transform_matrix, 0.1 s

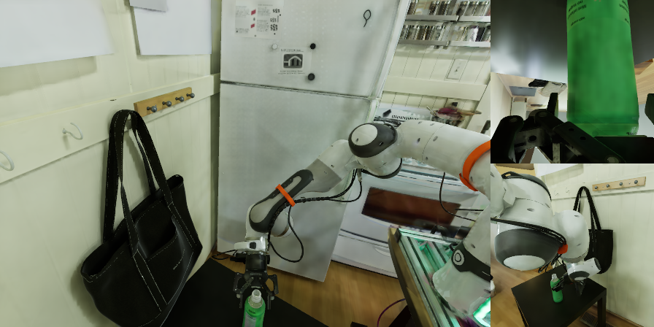R 518 59 -342, -20 79 -58, -97 -24 0, 87. Camera 469 537 419, 21 -87 -45, -96 -26 6
matrix: 0.139 -0.971 -0.196 0.518 -0.562 -0.241 0.791 0.059 -0.815 0.000 -0.579 -0.342; gripper: 0.087

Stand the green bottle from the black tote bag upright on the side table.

matrix: 0.141 -0.969 -0.204 0.518 -0.554 -0.248 0.794 0.058 -0.820 0.001 -0.572 -0.340; gripper: 0.088
